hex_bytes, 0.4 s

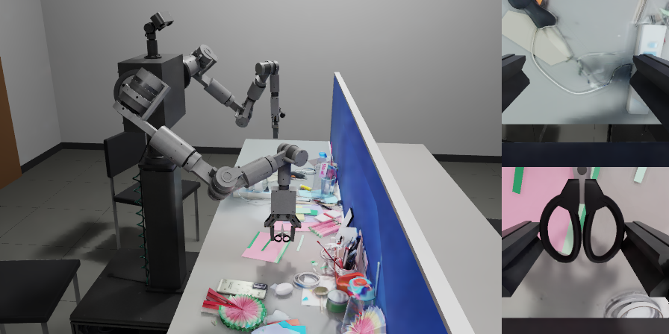R 118 838 1518, 0 100 1, 100 0 -6, 61. L 128 648 2245, 4 100 -1, -9 -1 -100, 74. Camera 917, 0 34 94, 100 0 0

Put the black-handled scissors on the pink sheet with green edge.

80057980D7F18042D8BD0800800800800800800000
